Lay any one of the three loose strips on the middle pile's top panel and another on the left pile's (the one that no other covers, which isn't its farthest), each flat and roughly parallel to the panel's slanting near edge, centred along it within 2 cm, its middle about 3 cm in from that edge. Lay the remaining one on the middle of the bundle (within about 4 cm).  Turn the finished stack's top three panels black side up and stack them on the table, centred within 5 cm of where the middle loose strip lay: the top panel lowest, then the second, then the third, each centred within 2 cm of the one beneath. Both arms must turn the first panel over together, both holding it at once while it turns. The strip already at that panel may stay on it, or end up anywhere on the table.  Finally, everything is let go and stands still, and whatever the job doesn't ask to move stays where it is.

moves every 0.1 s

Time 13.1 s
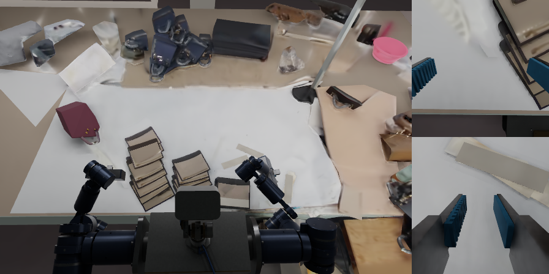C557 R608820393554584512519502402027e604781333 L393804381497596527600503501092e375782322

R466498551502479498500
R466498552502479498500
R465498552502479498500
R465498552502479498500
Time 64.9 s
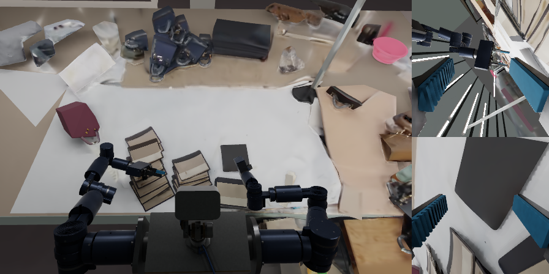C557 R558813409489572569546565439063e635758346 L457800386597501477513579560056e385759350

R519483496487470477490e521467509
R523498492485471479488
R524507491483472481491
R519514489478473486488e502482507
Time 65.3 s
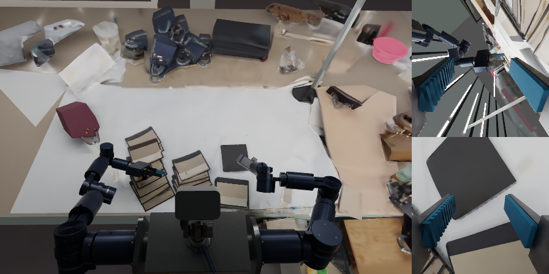C557 R568813406489589543587530460046e641744351 L457800386597501477513579560056e385759350

R514521486473474489490e488493510
R509526485472476490488
R506528485472476489490
R504531489483486494500e469515508
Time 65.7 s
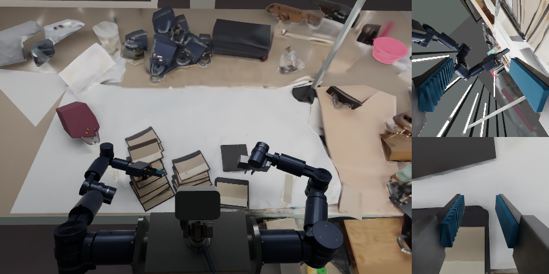C557 R573824401496600505599504487031e632740357 L457800386597501477513579560056e385759350

R501534494495497499500e486533492
R500532494
R500526498
R500513499
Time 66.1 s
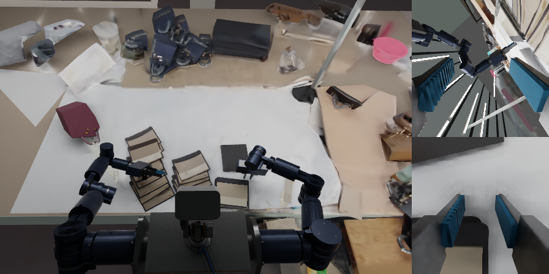C557 R573836399497600500599503489031e627750355 L457800386597501477513579560056e385759350

R500503499e498509496
Re498508496
hold
hold
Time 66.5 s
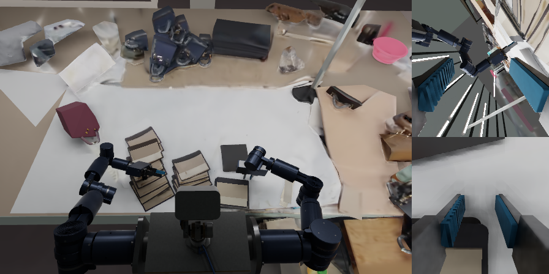C557 R573837399497600500599503489031e627753353 L457800386597501477513579560056e385759350

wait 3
R500501500
hold
R500502500
Re496512495
R500502500e496514494
R499503499
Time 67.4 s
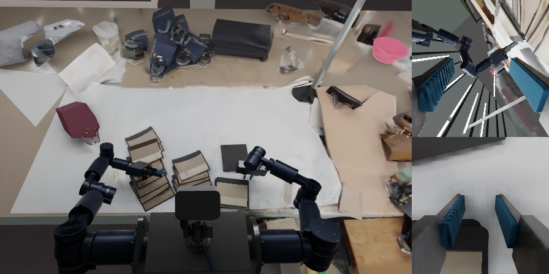C557 R573838399497600500599503489031e626756352 L457800386597501477513579560056e385759350

R500502499
hold
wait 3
R496493500
R492486501
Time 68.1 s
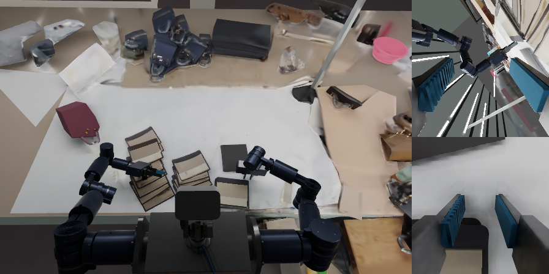C557 R573836399498600500599502489031e624756352 L457800386597501477513579560056e385759350

R483491502
R475498503e475508502
R471501502e470510501
R470502501
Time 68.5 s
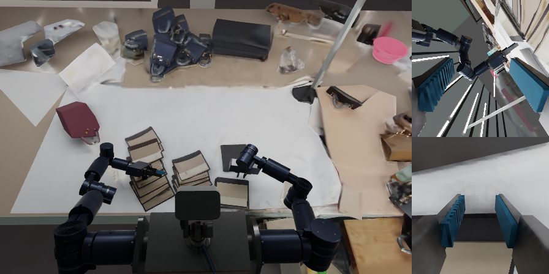C557 R562835400497600500599503489031e615757354 L457800386597501477513579560056e385759350

R471501502
R472501503
R481500502e479505499
R490500501e487507496
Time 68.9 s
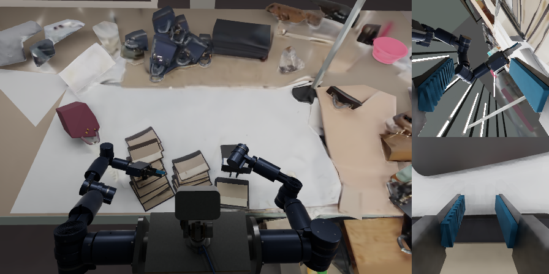C557 R552835401497600500599503489031e606757355 L457800386597501477513579560056e385759350

R494501499
hold
hold
hold
R499500495
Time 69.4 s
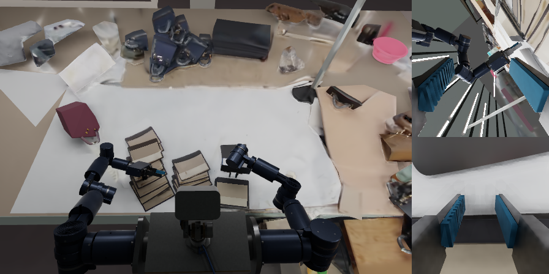C557 R552835401497600500599503489031e605758354 L457800386597501477513579560056e385759350

R499500489
R500500487
R499500486
R499501485e502513491
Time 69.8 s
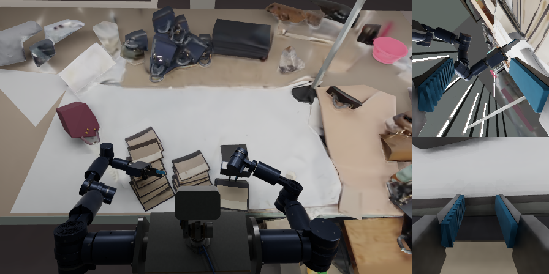C557 R551835395498600500599502489031e607761352 L457800386597501477513579560056e385759350

R499501486e501514490
R499501486
R498500485
R498500485
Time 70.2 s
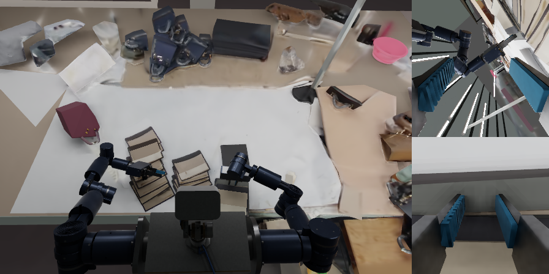C557 R551835389497600500599503490031e608765349 L457800386597501477513579560056e385759350

R498500486
R499501487
R499501489
R500500494
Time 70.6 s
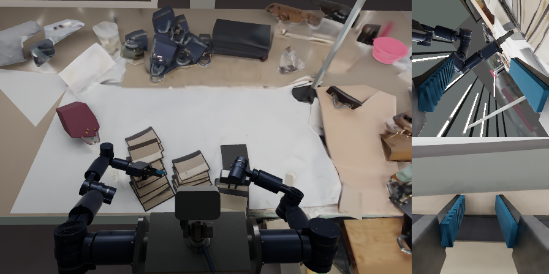C557 R550835383497600500599503489031e610767347 L457800386597501477513579560056e385759350

hold
hold
hold
R500484500
R500468500
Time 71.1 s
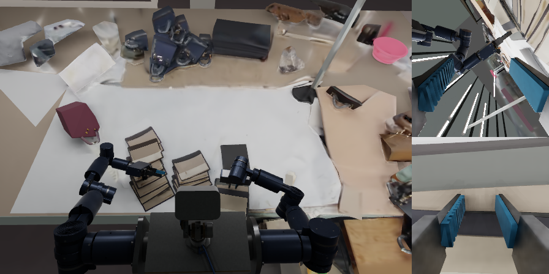C557 R550831383498600500599502489031e610767347 L457800386597501477513579560056e385759350

R499472492510490497500
R498480483520480495500
R496483472525476493504
R495482465527475493500
